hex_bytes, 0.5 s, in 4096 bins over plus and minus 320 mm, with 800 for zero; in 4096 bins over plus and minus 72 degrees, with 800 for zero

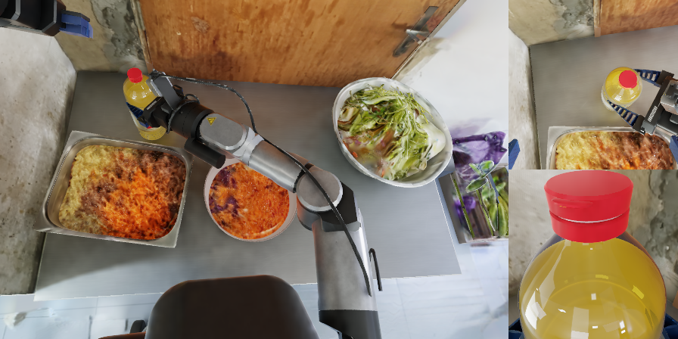R -191 679 462, -78 32 54, 57 0 82, 76. L -255 383 370, 3 82 56, 100 1 -7, 101. Camera 876, 15 92 37, 99 -16 0

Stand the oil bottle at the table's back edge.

7F681B7F17F47FD803A59800800800800800800000
